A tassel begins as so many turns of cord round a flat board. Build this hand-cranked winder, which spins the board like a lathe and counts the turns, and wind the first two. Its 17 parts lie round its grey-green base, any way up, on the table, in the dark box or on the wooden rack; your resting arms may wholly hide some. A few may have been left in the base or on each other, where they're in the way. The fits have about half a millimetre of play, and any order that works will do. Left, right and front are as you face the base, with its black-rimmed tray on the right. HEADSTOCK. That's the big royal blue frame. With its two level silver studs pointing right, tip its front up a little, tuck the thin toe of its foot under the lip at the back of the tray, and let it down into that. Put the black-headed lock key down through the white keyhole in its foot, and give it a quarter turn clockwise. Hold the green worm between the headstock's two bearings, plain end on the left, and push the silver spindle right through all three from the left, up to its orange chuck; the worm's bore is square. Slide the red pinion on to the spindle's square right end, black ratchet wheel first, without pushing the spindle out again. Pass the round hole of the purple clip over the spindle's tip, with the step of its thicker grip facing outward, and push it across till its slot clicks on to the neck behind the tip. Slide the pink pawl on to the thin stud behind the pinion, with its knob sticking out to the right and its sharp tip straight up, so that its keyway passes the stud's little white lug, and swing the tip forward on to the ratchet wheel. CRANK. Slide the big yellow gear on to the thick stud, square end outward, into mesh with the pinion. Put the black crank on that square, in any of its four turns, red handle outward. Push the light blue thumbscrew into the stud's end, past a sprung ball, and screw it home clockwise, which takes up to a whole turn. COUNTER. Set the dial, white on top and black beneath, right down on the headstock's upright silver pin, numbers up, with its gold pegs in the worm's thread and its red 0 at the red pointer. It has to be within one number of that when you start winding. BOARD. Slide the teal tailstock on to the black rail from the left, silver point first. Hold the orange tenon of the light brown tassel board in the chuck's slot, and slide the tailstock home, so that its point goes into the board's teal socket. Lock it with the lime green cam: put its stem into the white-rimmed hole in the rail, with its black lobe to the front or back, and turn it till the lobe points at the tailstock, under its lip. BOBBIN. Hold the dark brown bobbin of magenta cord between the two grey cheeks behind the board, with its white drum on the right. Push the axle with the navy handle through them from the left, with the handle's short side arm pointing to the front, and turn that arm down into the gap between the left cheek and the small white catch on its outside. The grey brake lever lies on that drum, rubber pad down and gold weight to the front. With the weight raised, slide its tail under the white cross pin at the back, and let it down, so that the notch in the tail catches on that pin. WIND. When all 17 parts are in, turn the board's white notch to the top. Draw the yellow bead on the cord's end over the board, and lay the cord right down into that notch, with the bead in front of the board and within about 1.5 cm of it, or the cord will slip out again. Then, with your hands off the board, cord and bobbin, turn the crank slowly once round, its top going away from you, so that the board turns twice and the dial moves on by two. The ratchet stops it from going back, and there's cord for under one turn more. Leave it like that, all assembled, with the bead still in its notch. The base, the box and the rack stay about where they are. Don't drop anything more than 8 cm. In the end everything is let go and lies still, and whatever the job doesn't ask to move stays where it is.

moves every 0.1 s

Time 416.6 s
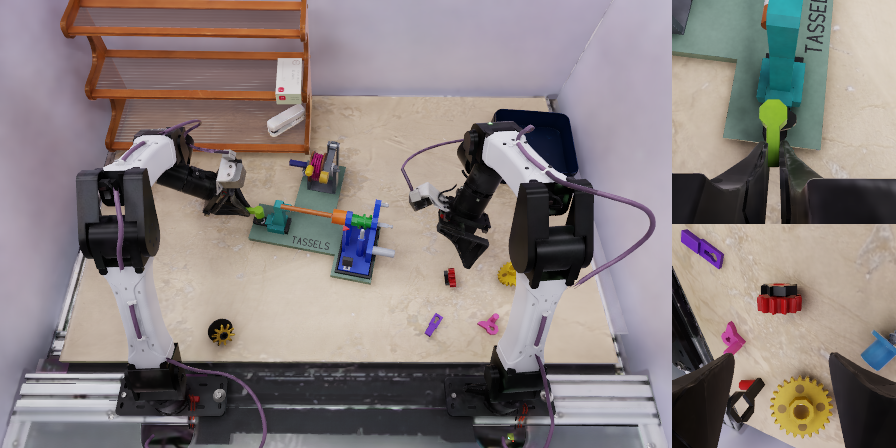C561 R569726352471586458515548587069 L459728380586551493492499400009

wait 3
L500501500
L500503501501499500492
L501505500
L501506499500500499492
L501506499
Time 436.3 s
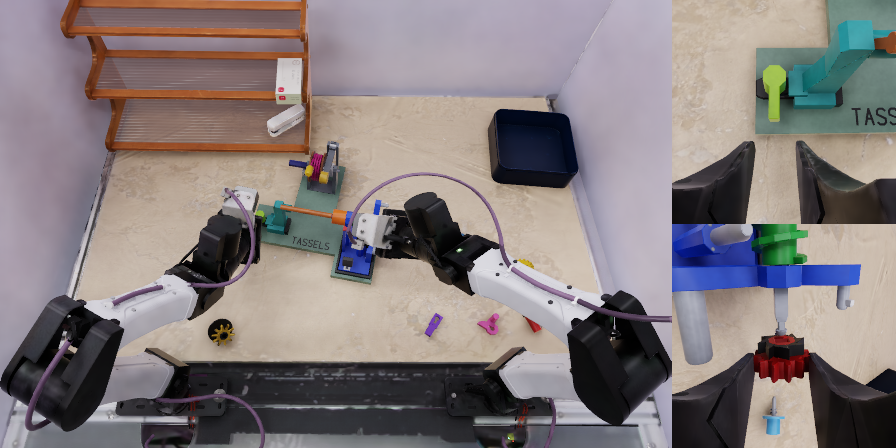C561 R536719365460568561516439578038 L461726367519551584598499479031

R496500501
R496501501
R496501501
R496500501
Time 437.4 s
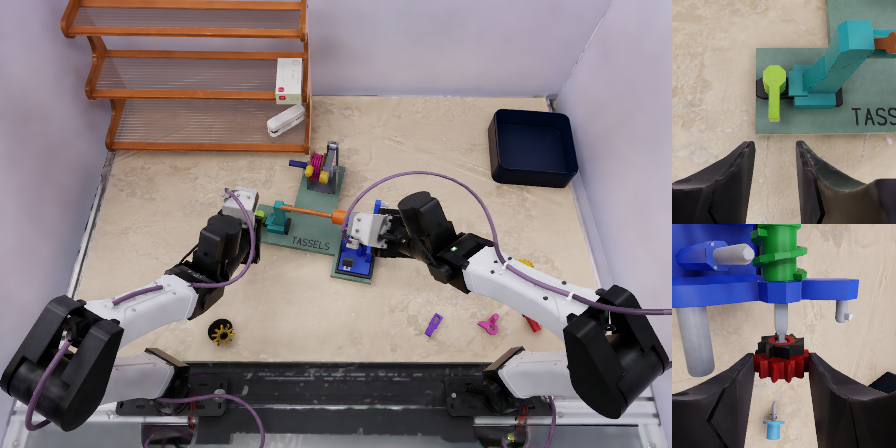C561 R534719365460568561516440578038 L461726367519551584598499479031

R496500501
R495500501
R495500500
R495500500
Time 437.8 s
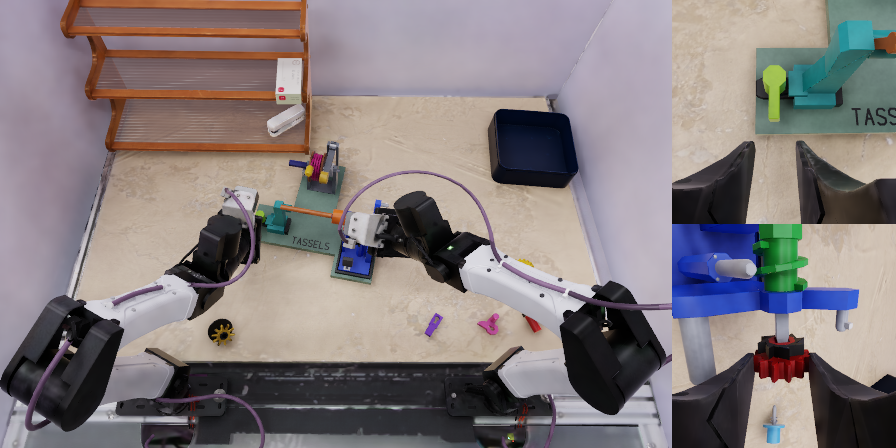C561 R533719365460568561516440578038 L461726367519551584598499479031

R497499500
hold
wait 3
R497500501
R494499503501501500490
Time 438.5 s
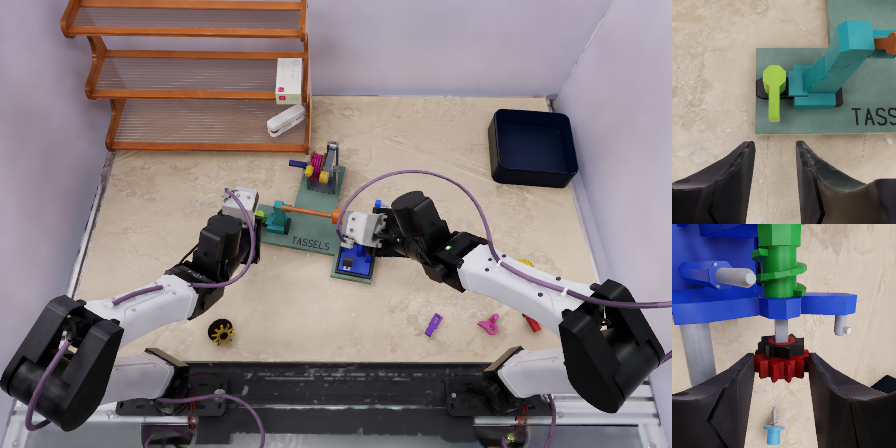C561 R532718365460568561516439578038 L461726367519551584598499479031

R491500503
R491500503
R494500502
R494499502501500500490
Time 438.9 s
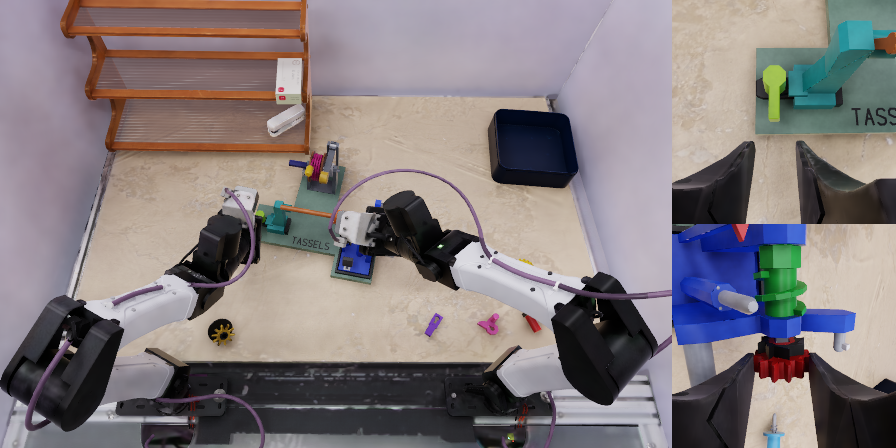C561 R529719366460568562516439578038 L461726367519551584598499479031

R493500501
R493500501
R495500501
R498500500
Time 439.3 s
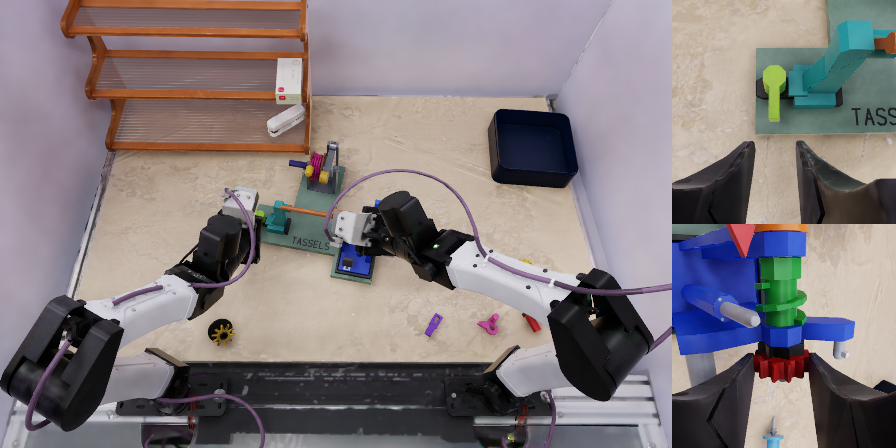C561 R528719366461568562516438577038 L461726367519551584598499479031

hold
R498499500
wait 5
R499500500500499500516
R499500500500499500516
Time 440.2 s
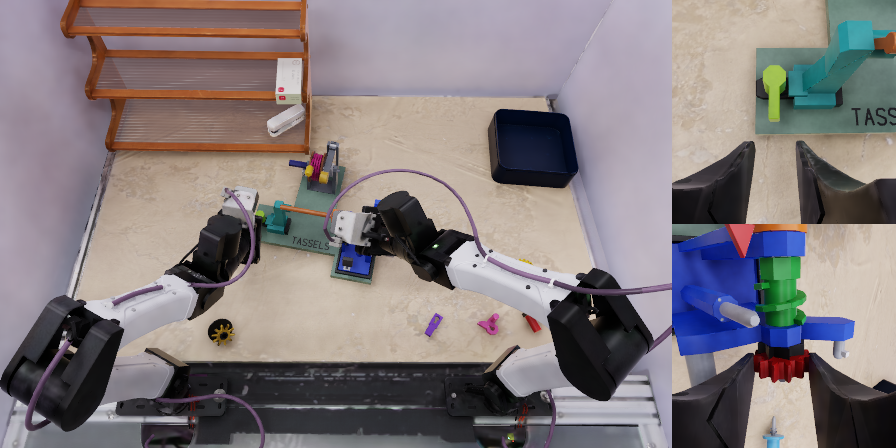C561 R527719366461568562516438577045 L461726367519551584598499479031

R500500500500500500516
hold
R502502499
R502503499
R502502499
R507500493498500498500
R511498488497501498500
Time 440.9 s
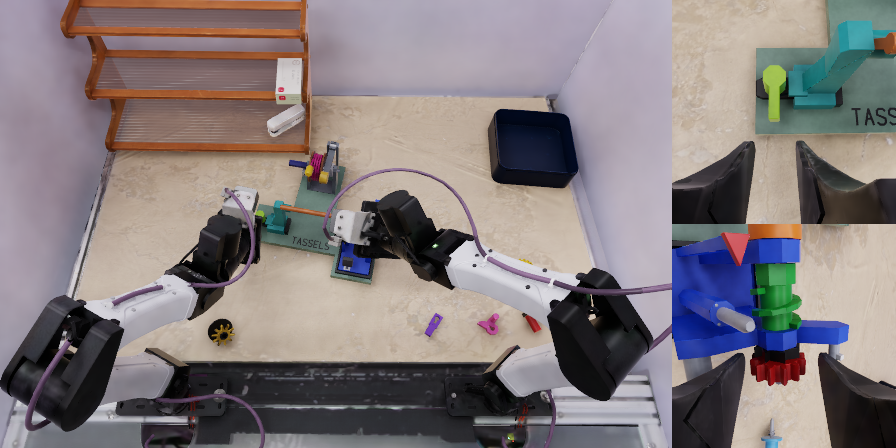C561 R527718367461567563516438577054 L461726367519551584598499479031

R512498487497501497500
R514486482499501499500
R515477478500500500500
R513481480
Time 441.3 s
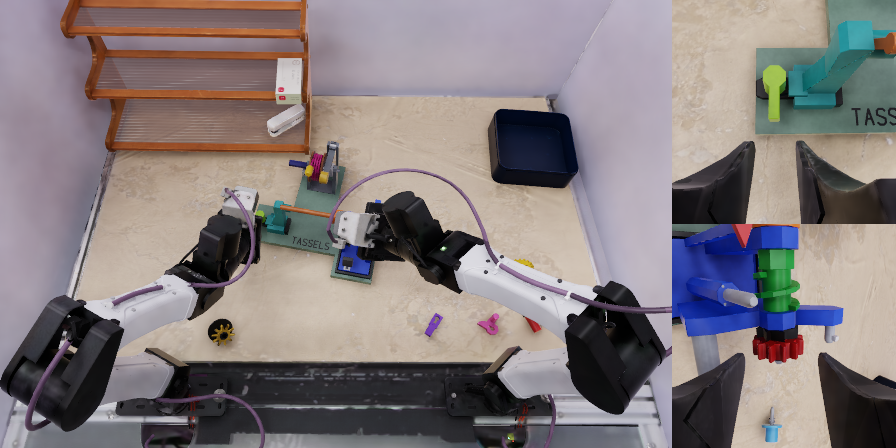C561 R529713363459566563516438576054 L461726367519551584598499479031

R512490485
R509503490497501498500
R508509492496501497500
R507507493497501497500
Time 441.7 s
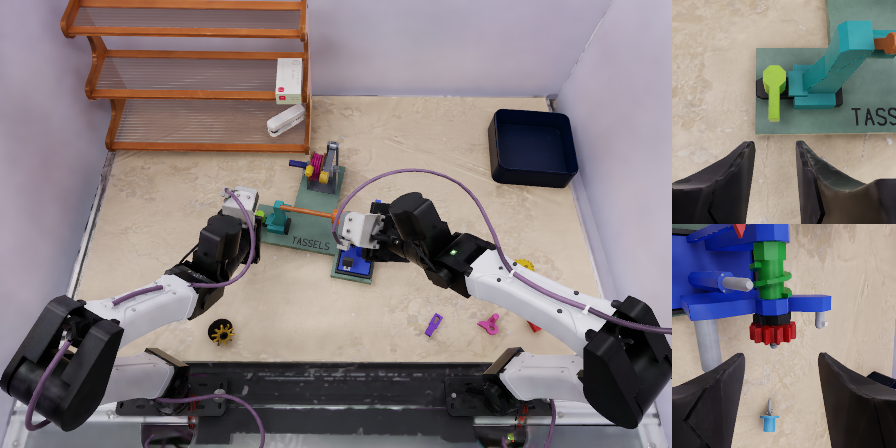C561 R530710362459566563517437576054 L461726367519551584598499479031

R507507494498501497500
R506506495498501498500
R505504496
R504503497
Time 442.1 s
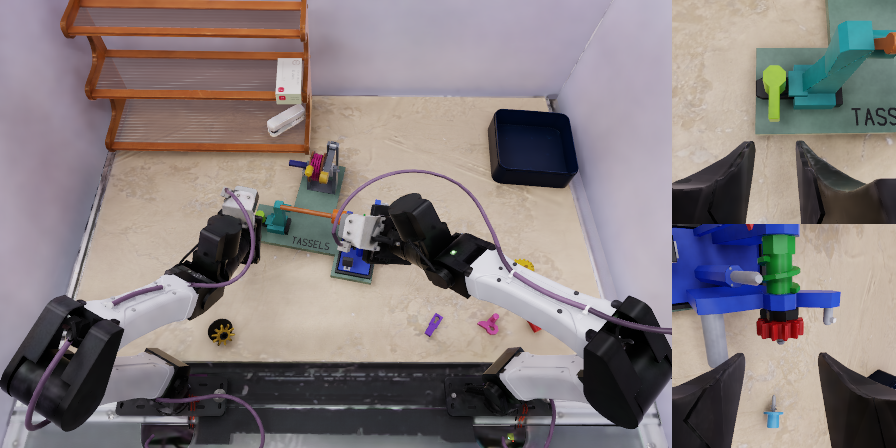C561 R530712361460568562516439577054 L461726367519551584598499479031

R503502498
R503502499
R502501500
hold
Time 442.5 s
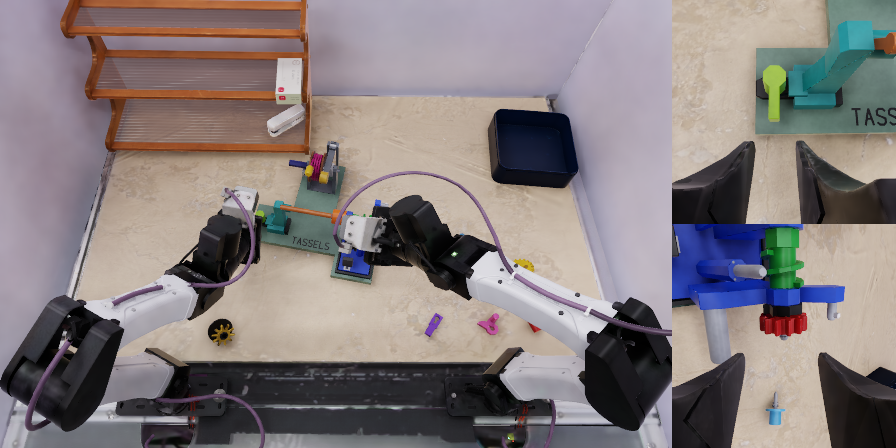C561 R531712360461568562516439577054 L461726367519551584598499479031

hold
hold
R523507492496507503506
R546514484491514506506
R565518477489519508510
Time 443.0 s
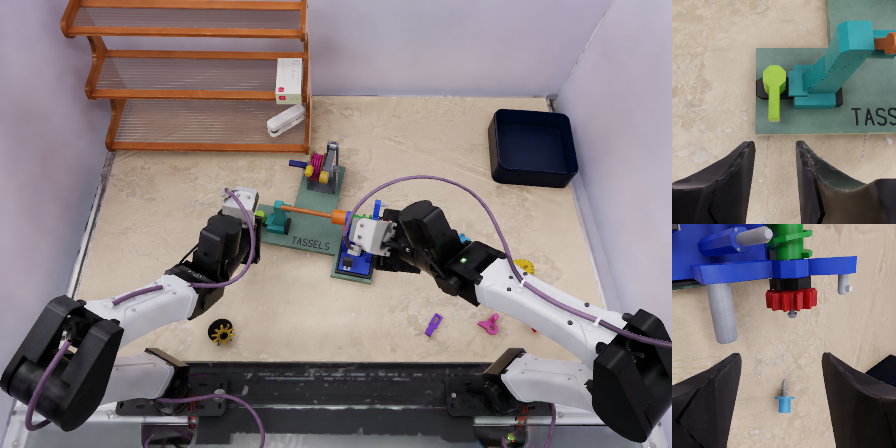C561 R539714357464569563523441577060 L461726367519551584598499479031

R571518476487521510507
R566520474486520511511
R562524472485518512507
R559524472485516513511
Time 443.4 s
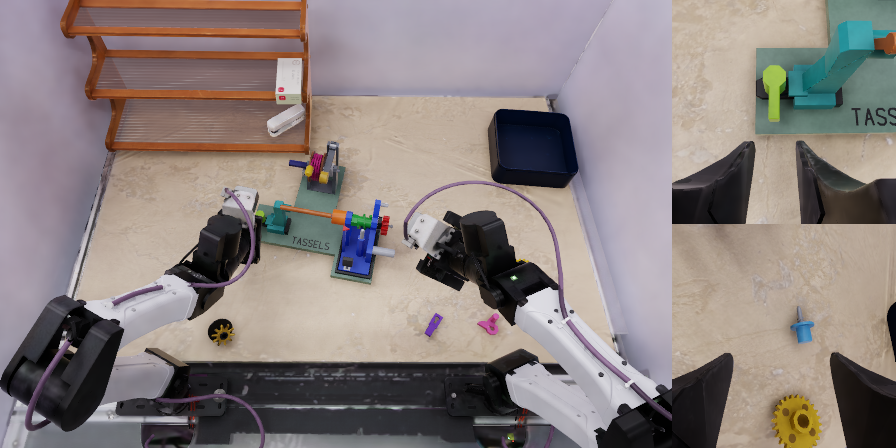C561 R563718352475571566549451572072 L461726367519551584598499479031

R556523473486514513507
R556519476488513512511
R556518478490511511506
R561519478490514511510
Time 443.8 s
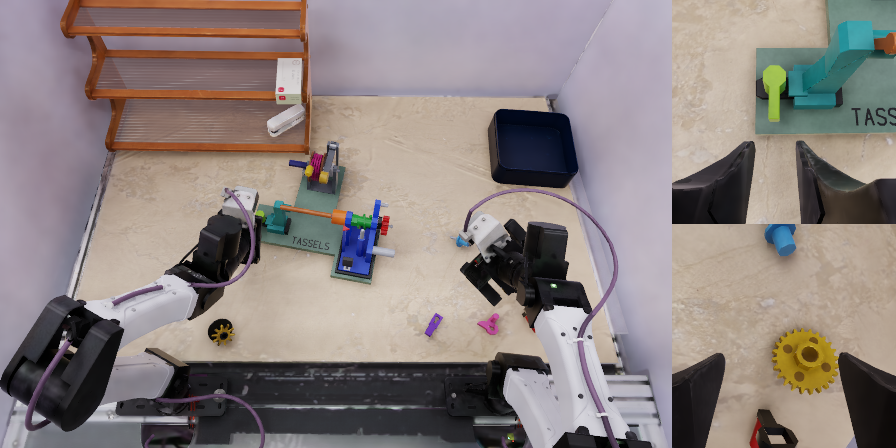C561 R587722345486574565572462558084 L461726367519551584598499479031

R564519479490518511506
R538515486492510509505
R513507495496500507500
R494496505501492504500
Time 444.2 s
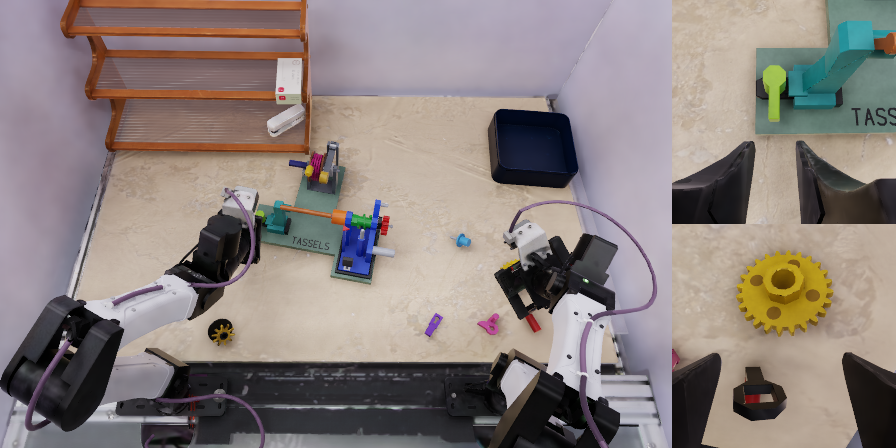C561 R601729338492581559584474547089 L461726367519551584598499479031

R492489509505492503500
R494490508504494502500
R495490507503495502500
R496492506503496502500
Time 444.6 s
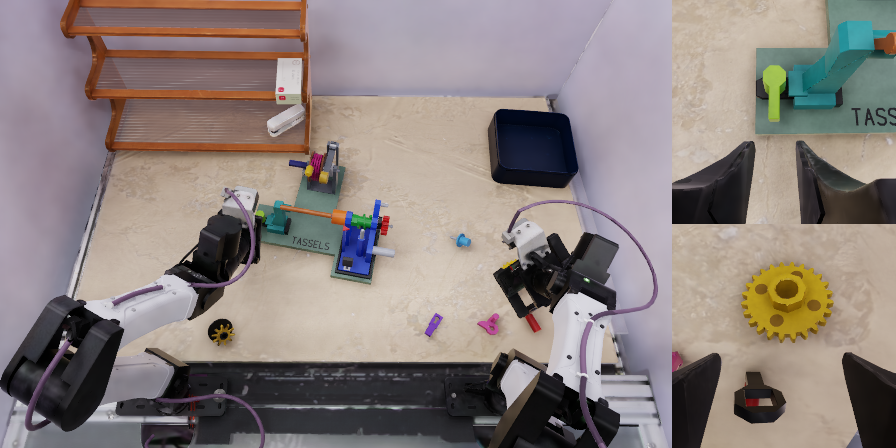C561 R600727340489579560582473550089 L461726367519551584598499479031

R498494504502497502500
R498499501
R499502500
R500502499
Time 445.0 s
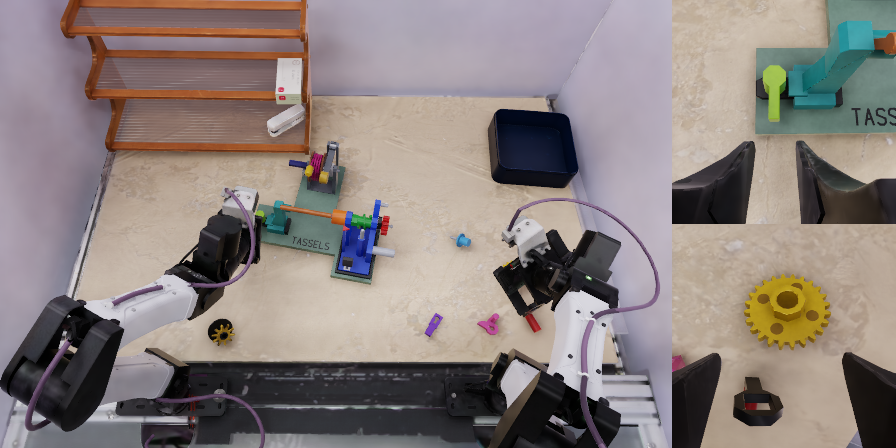C561 R599726341486578561581474552089 L461726367519551584598499479031

R501502499
R502501499
hold
hold
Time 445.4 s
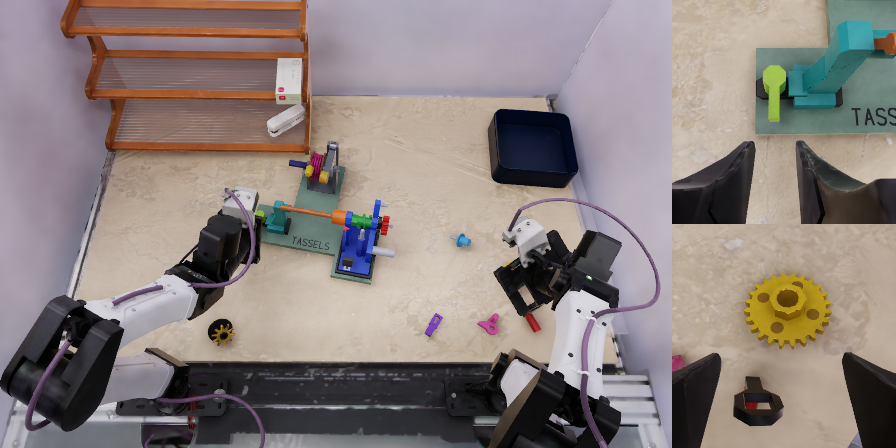C561 R599726341486578561581474552089 L461726367519551584598499479031

hold
hold
R504506512502502497500
R507510522505503496500
R510512528506504495500
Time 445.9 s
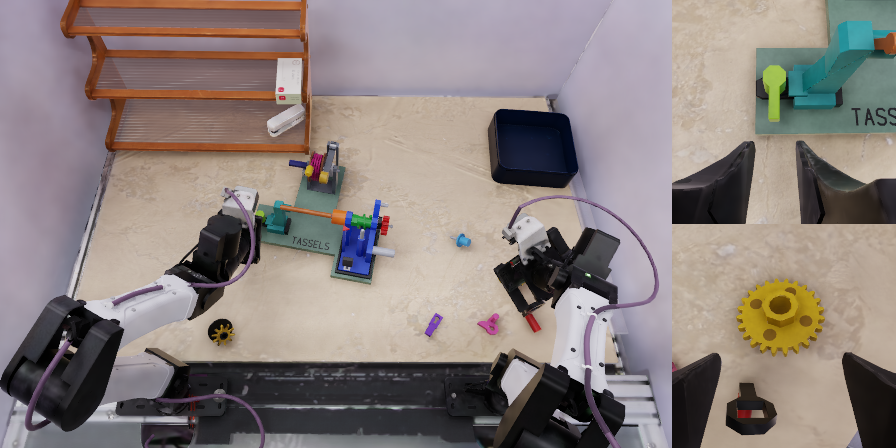C561 R600727344487577562581473551089 L461726367519551584598499479031

R507517523504504496500
R504518517502504497500
R501518512501503498500
R500517508
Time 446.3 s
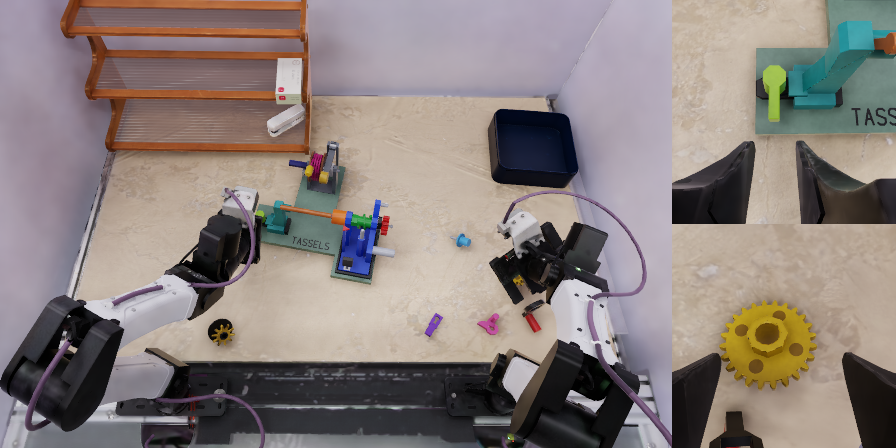C561 R600731349488576563581471551089 L461726367519551584598499479031

R500514505
R500513503500502498500
R499513502499501499500
R498515501
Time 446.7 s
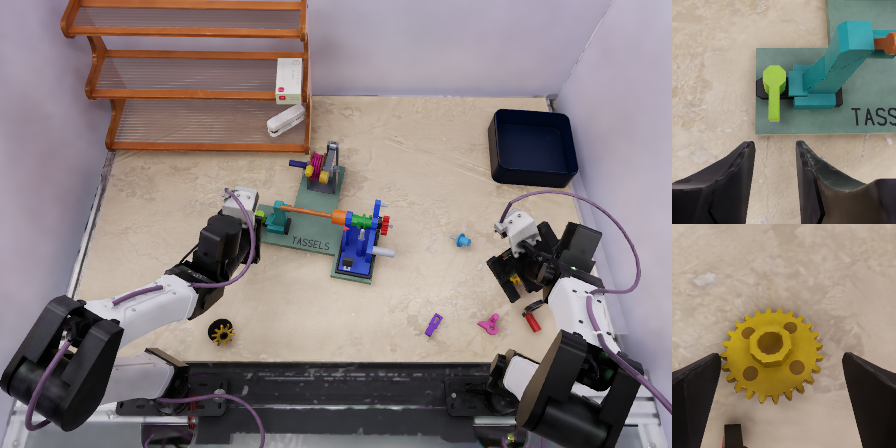C561 R600734350487576563581471551089 L461726367519551584598499479031

R497516499497501499500
R497513498
R499510498
R500508498
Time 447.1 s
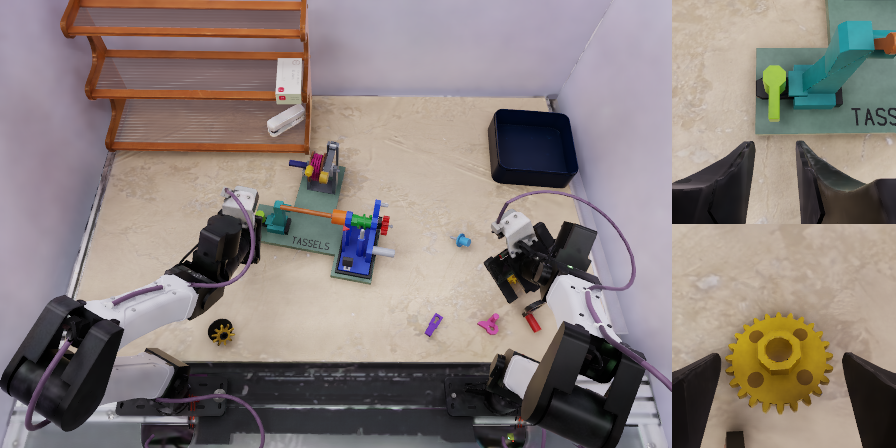C561 R599736350487577562581472552089 L461726367519551584598499479031

R500508497
R500508497
R499508496
R500507497
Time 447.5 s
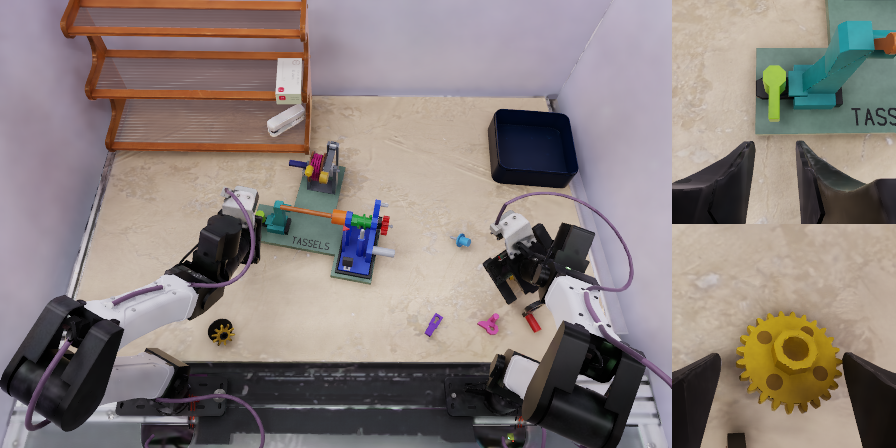C561 R599737350488578562581472551089 L461726367519551584598499479031

R500504498
hold
hold
hold
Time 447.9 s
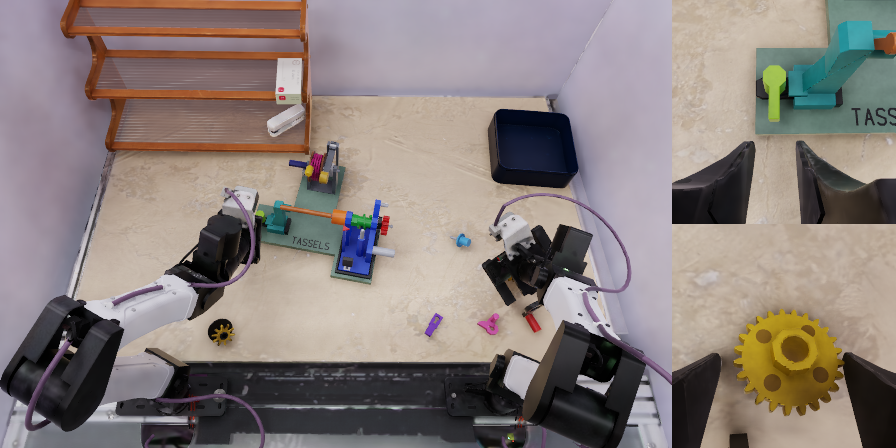C561 R599738350489578562582472550089 L461726367519551584598499479031

hold
R500500500500500501460
R500499500500500501460
R499500500500500501460
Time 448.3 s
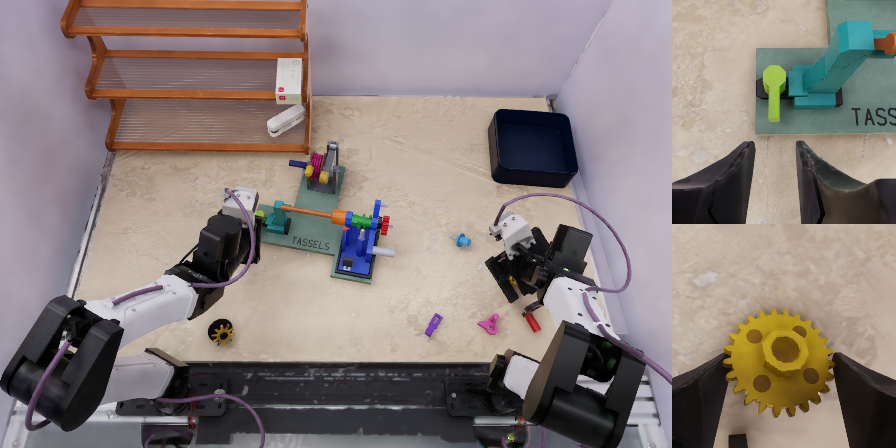C561 R599738350489578562582471550074 L461726367519551584598499479031

R499500500500500501460
R499500500500500501460
R499500500500500501460
hold
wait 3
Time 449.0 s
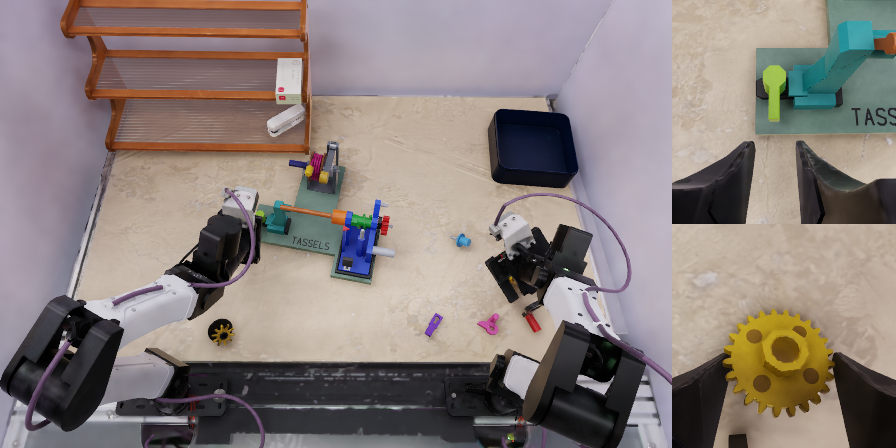C561 R599738350489578562582471550074 L461726367519551584598499479031

R499500500500500501516
R499500500500499500516
R499500500500499500515
hold
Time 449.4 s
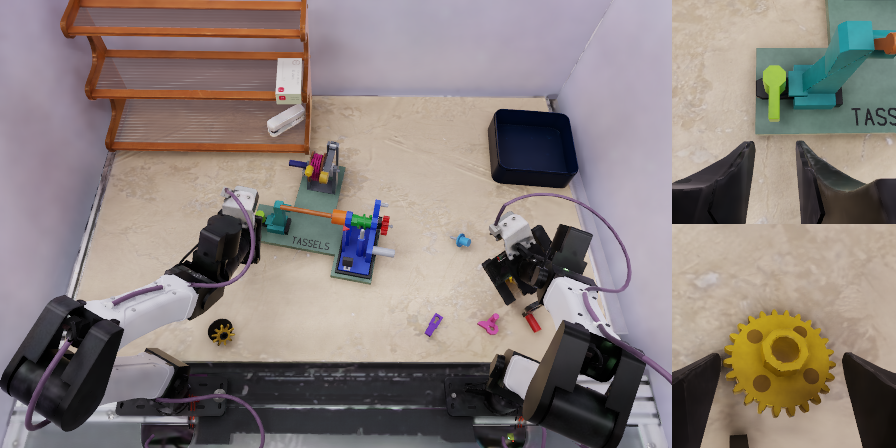C561 R599738350489578562582472550089 L461726367519551584598499479031

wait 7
R499501499497503503500
R498502498494506507500
R498502499492508509500
R499499502492510510500
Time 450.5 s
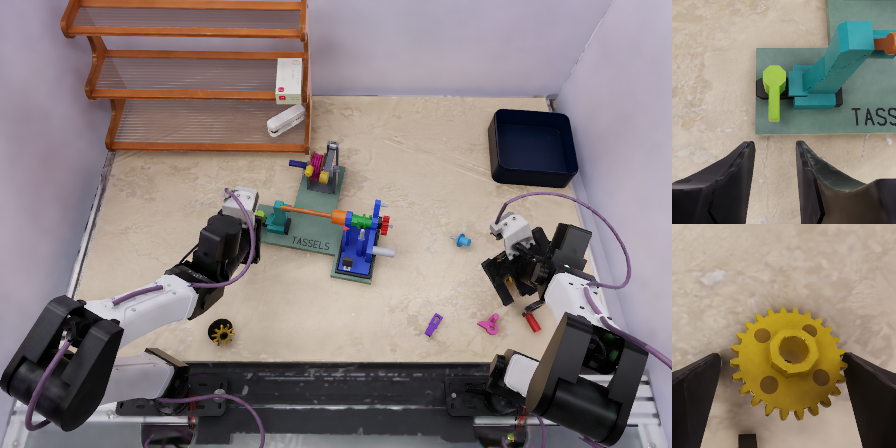C561 R598739349487581558585479549089 L461726367519551584598499479031

R500496506493509509500
R502494508495509508500
R502494508497506505500
R501494506499505504500
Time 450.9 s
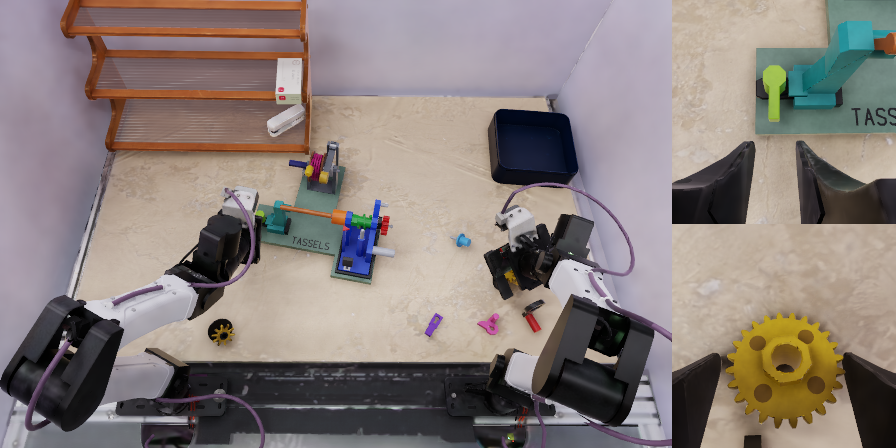C561 R598739350485583554588487545089 L461726367519551584598499479031

R500495504500503502500
R501494504
R501494505
R502494504
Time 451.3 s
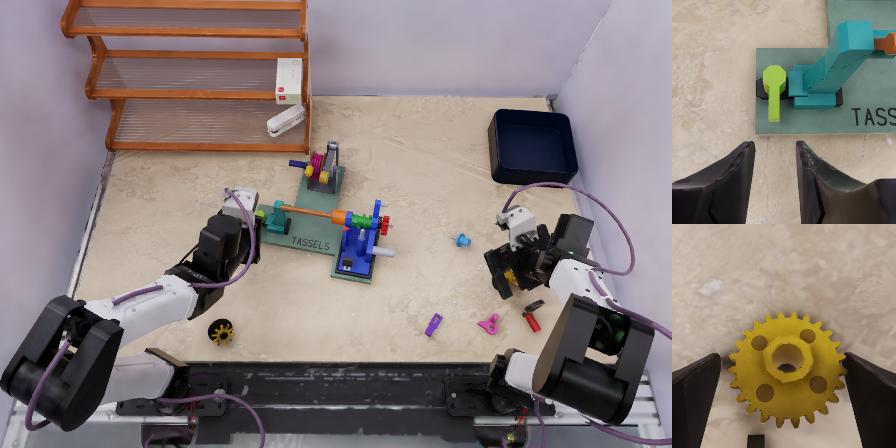C561 R598739350485583553589488544089 L461726367519551584598499479031

R501494504
R501496503
R500498502
hold
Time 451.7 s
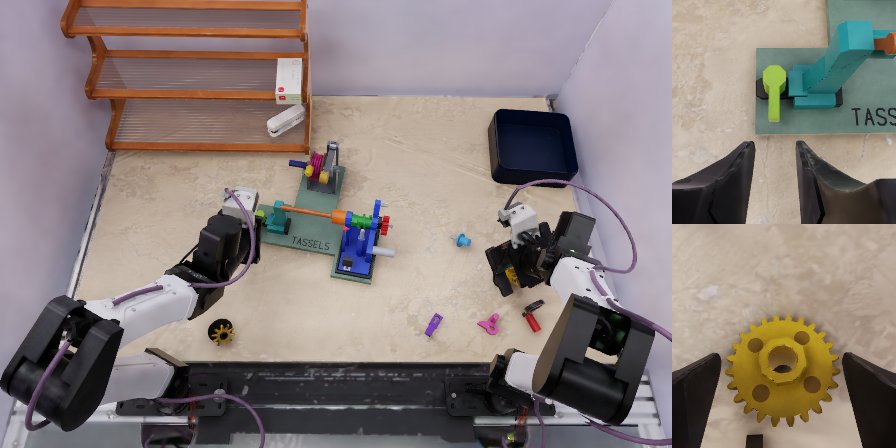C561 R598738351485583554590488543089 L461726367519551584598499479031

hold
R501499500500500500460
R500499500500500500460
R500499500500500500460
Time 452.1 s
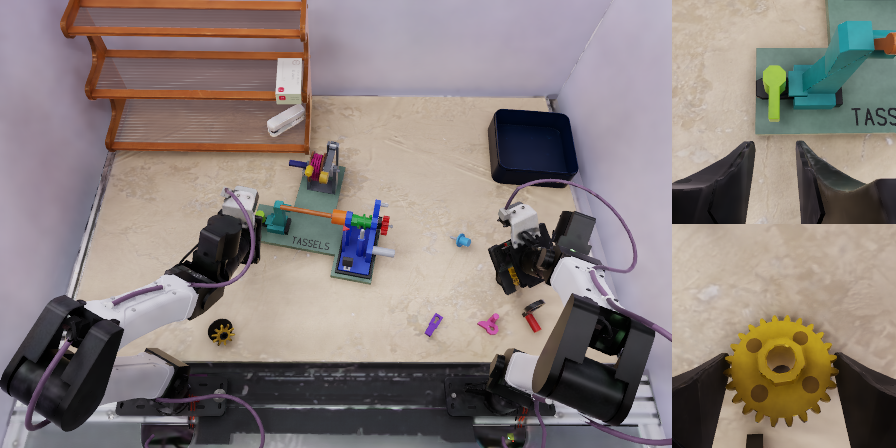C561 R598738351485583554590489542076 L461726367519551584598499479031

R500500501500499500460
R501499501501500500460
R501499501501500500460
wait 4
R498490495497500501490
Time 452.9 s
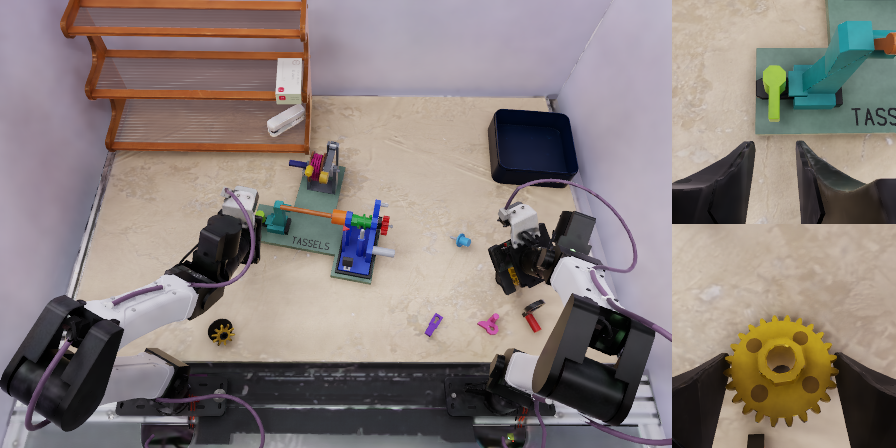C561 R598738351484583554590489543076 L461726367519551584598499479031

R495481488494500502490
R486467484493498501490
R477458480492497499490
R456466472489494497490
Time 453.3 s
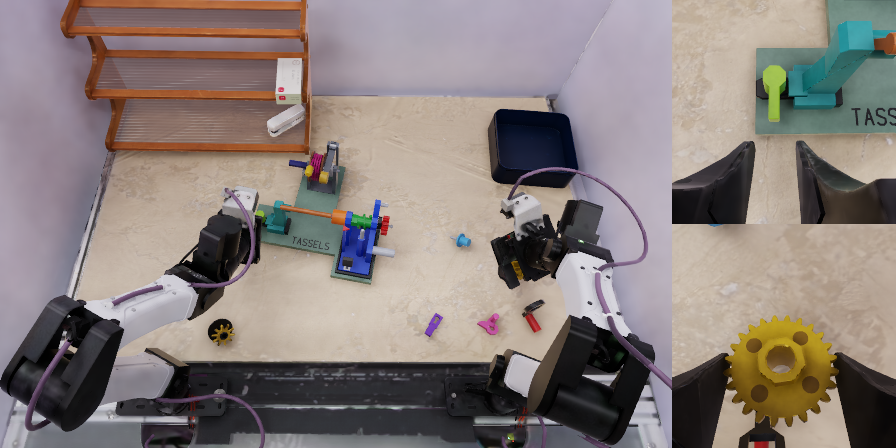C561 R595727350483583553588489545076 L461726367519551584598499479031

R441479464485492495490
R430491461483491495490
R431494462484493494490
R438492475493495483490
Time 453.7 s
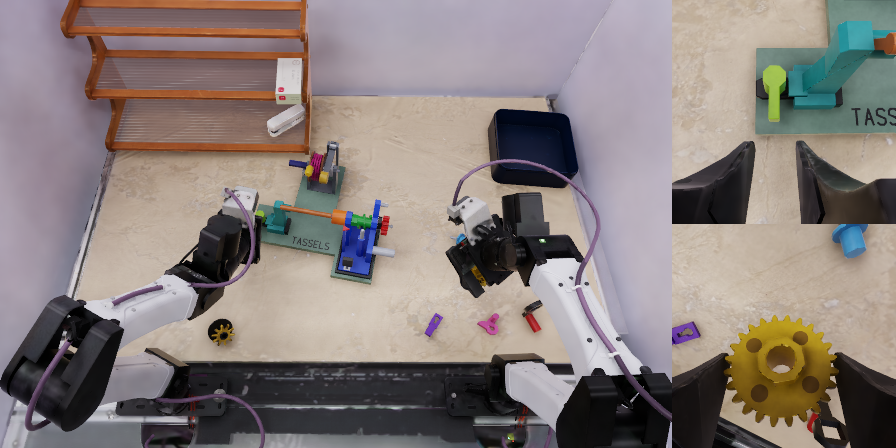C561 R570721342476589539577493564076 L461726367519551584598499479031

R443489485502496473490
R454491503515499462490
R467493519527503455490
R485496532536507453490
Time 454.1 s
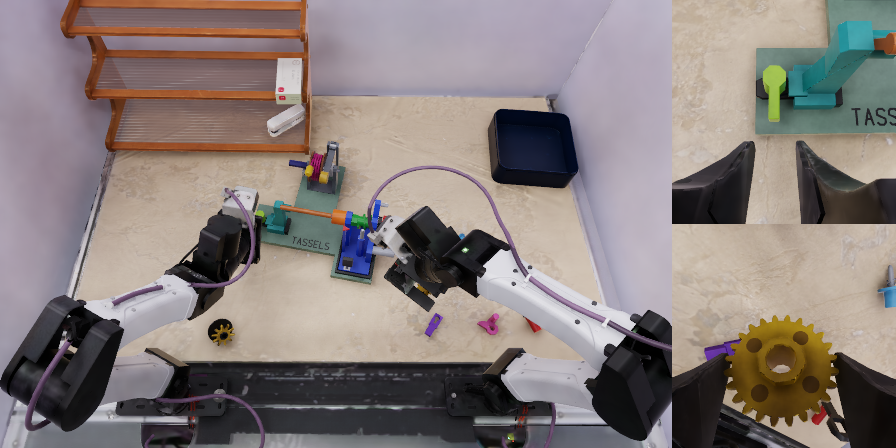C561 R549721338496591542557467575076 L461726367519551584598499479031

R493493540544507454490
R497488543548506456490
R497484543550505457490
R493492537544501459490
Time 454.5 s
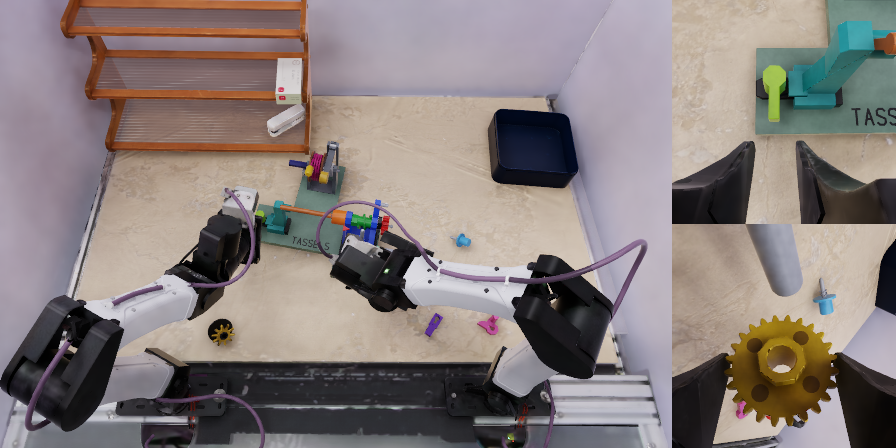C561 R545726347530567568531426560076 L461726367519551584598499479031

R492499532538499461490
R495494522529499472490
R498486515523499483490
R500476510518499492490
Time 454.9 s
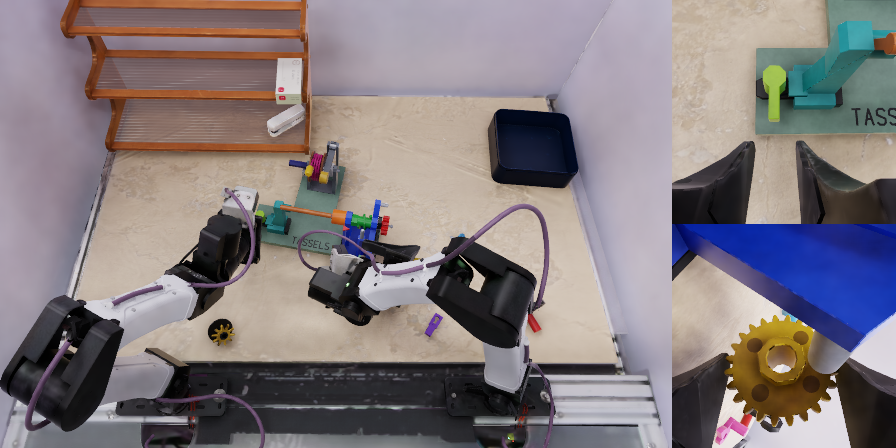C561 R544731352543546578509412547076 L461726367519551584598499479031

R500475508516499495490
R500478505513499496490
R501480504512499495490
R501482503510500496490
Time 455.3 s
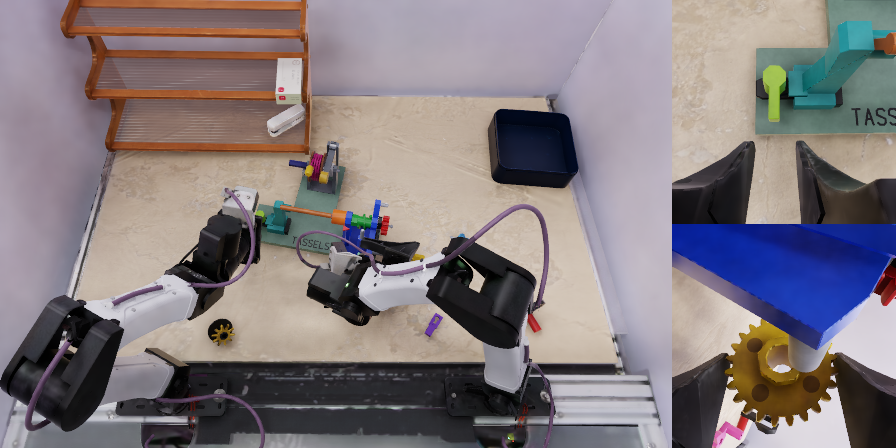C561 R543728353543541581508409541076 L461726367519551584598499479031

R501484503508500496490
R502487502506500497490
R503491501504500497490
R503494500502500497490
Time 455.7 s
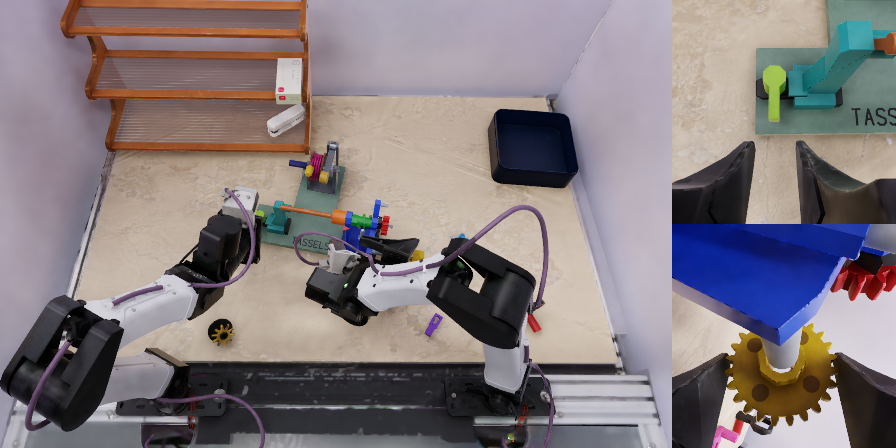C561 R543725354544535583507407535076 L461726367519551584598499479031

R503497499
R502499499
hold
hold
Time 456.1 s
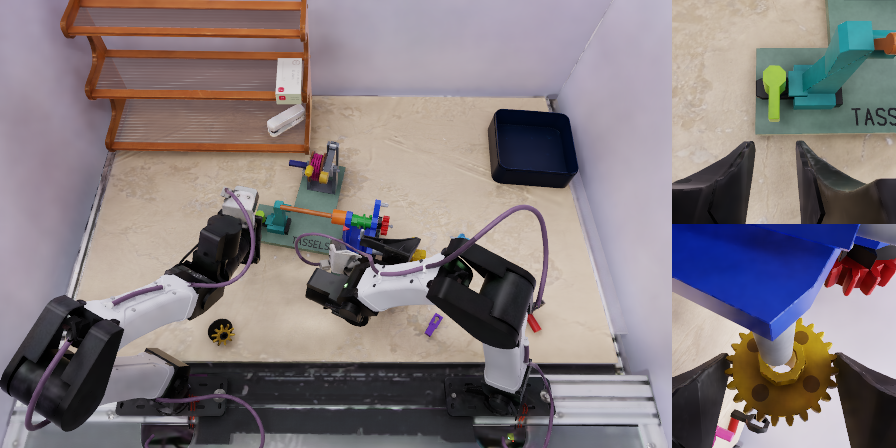C561 R543725354544533583505406535076 L461726367519551584598499479031

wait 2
R497502500
R494502500
R493502500
R491503500499499501490
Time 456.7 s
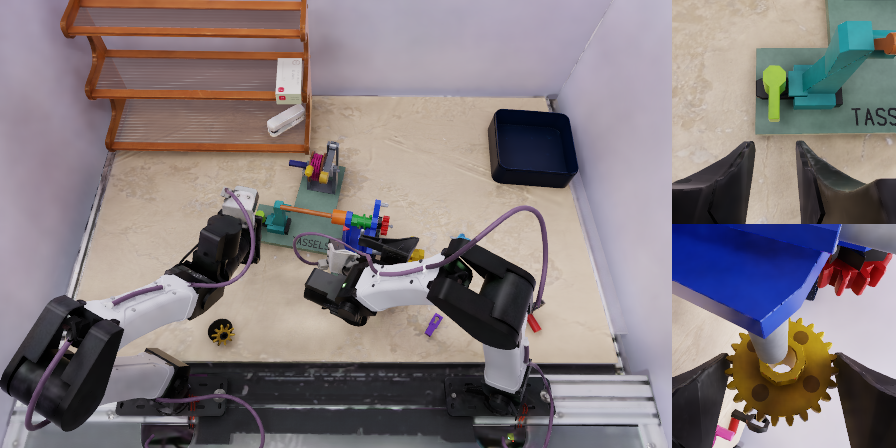C561 R542724354544533584506406534076 L461726367519551584598499479031

R491505500
R492507500
R493507501
R496509501
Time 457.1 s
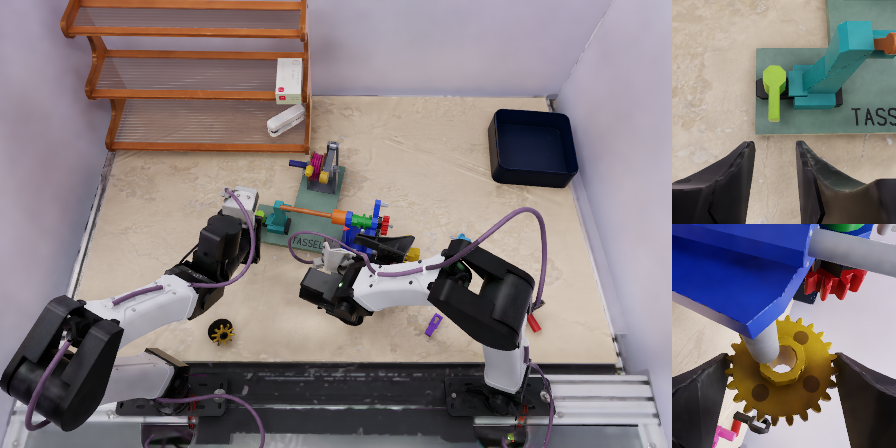C561 R540723354542533584508406533076 L461726367519551584598499479031

R499510500
R500511499498500498490
R500511500498500498490
R500511500498500498490
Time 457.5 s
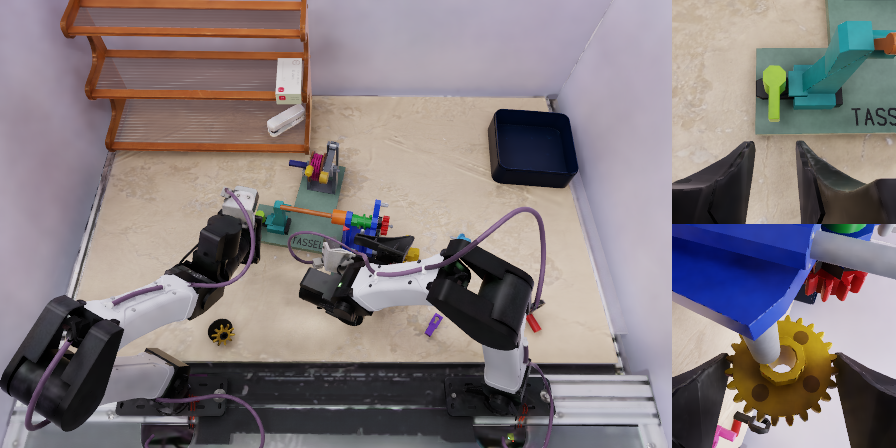C561 R540723354542533584507406533076 L461726367519551584598499479031

R500510500
R499507500
R499503500
hold
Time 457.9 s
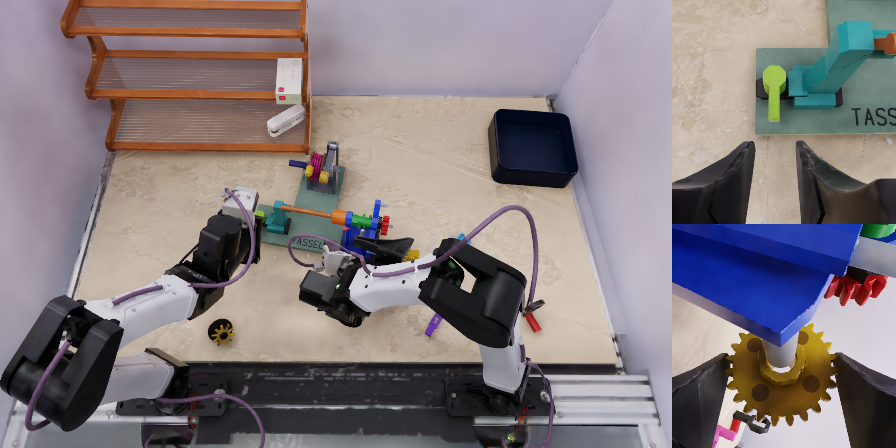C561 R540725354543533584505406535076 L461726367519551584598499479031

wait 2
R498501500
R497501500
R496501501
R494501501
R494502501
R494502501
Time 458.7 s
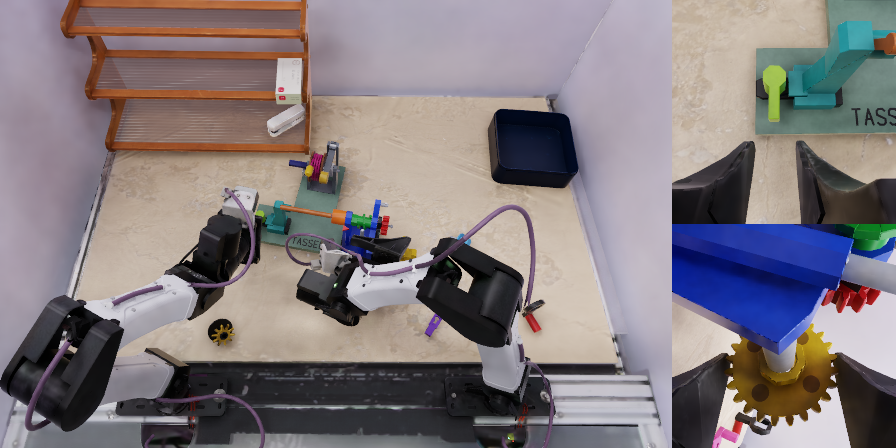C561 R539725355543533584506406534076 L461726367519551584598499479031

R495502500
R496501500
R497501500
R497501500
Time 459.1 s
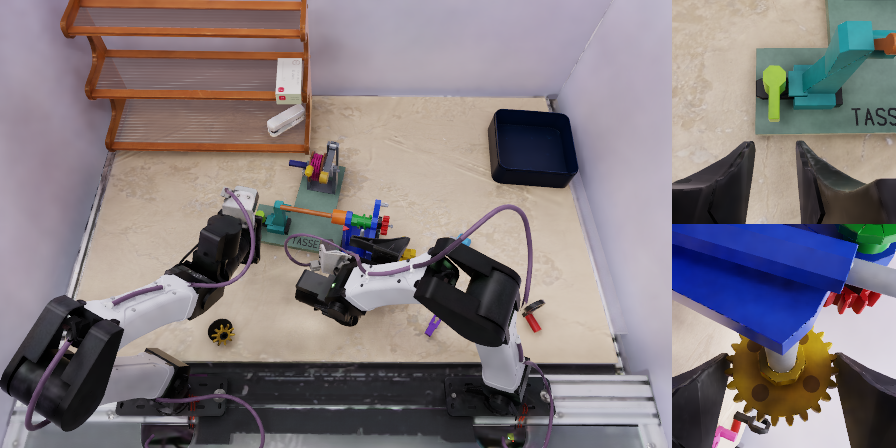C561 R538725355543533584505406535076 L461726367519551584598499479031

R497501500
R497501500
R498501500
hold
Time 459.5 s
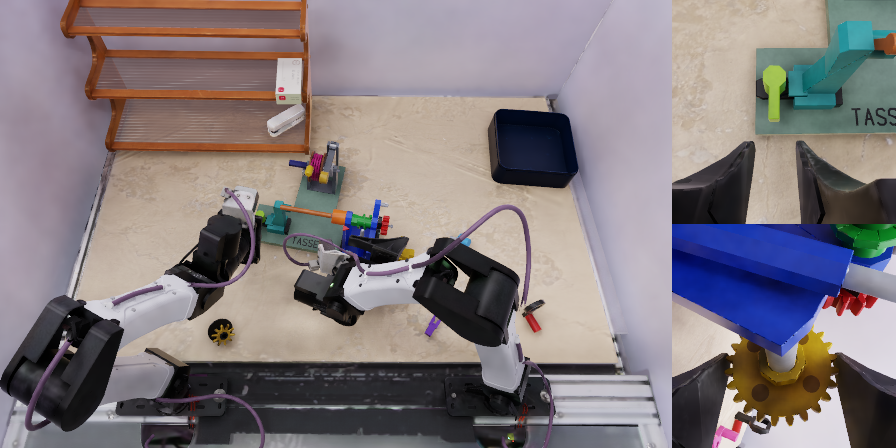C561 R538725355543534584506406535076 L461726367519551584598499479031

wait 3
R497500500
R494500500
R490500501
R488500502
